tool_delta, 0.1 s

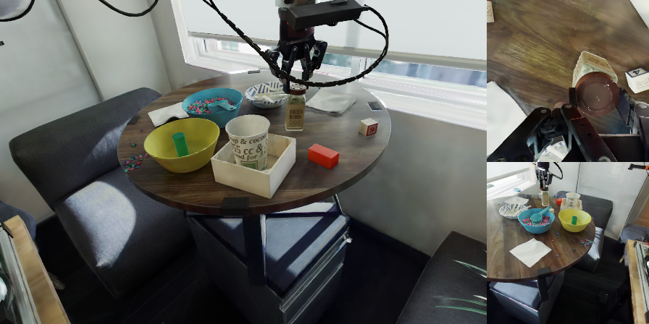R 95 256 625, -1 100 0, -94 -1 -33, 45. Camera 383, -7 59 80, 99 11 0

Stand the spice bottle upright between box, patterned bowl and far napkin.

R496490493503500499460
